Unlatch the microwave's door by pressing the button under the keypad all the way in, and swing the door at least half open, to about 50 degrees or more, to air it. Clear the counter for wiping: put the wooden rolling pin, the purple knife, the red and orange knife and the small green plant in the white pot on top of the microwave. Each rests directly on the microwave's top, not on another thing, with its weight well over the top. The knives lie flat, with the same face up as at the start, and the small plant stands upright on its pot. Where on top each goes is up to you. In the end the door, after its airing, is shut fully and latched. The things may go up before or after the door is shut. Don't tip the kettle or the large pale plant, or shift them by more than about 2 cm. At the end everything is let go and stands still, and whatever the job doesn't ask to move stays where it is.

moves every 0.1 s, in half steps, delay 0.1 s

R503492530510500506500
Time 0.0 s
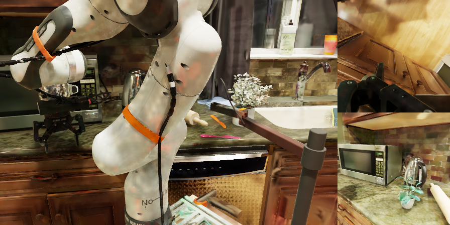C519 R414596431503600493417499444087e501486366

R506486559519502512500
R511480584526502517500
R521476598531502519500
R526472603535500521500
R526472598537498520500
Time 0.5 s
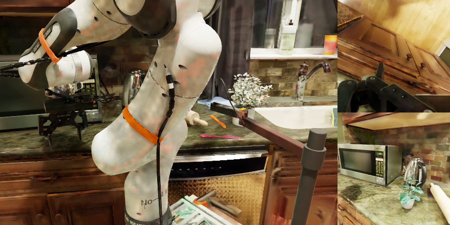C519 R413594442495600504416498446087e501486365

R526472598537498520500
R526472598536498519500
R527472595536498519500
R526472598536498519500
R526470598538498518500
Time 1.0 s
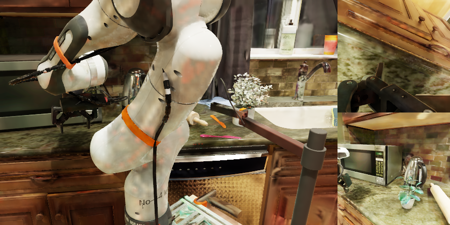C519 R415589462480595526416497447087e502487362

R525472596535500517500
R525472596535500517500
R524474599535498517500
R521478598534498515500
R521482594533498513500
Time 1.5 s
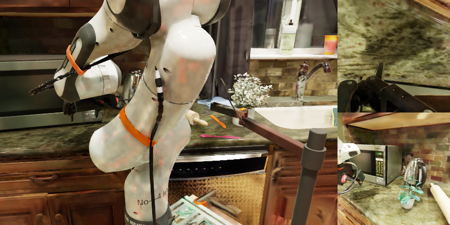C519 R418583479469583545415497447087e500486364

R518486584529500511500
R514490573525498507500
R511494551518498504500
R510494545515498503500
R509490541514498501500
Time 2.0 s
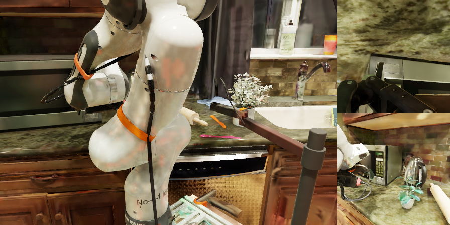C519 R420581490463574556415497448087e496484371

R509488541513498502500
R507488537513498502500
R506488535513498502500
R501490534512496500500
R500490532510496501500
